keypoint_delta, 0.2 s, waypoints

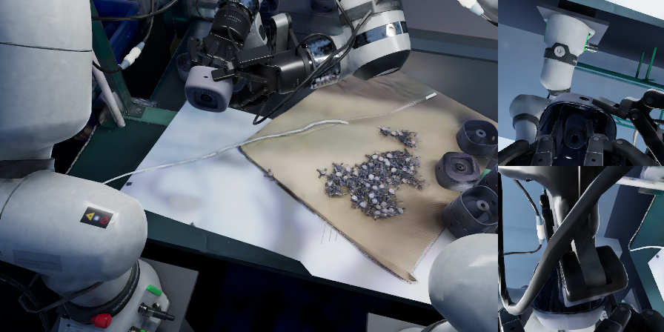R -62 474 486, -96 8 -28, 4 99 15, 79. L -76 473 497, -24 14 -96, 94 26 -20, 31. Camera 725, 0 83 56, 100 0 0

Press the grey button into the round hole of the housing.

R500500500501540506498460494 L503497500488519505516483492
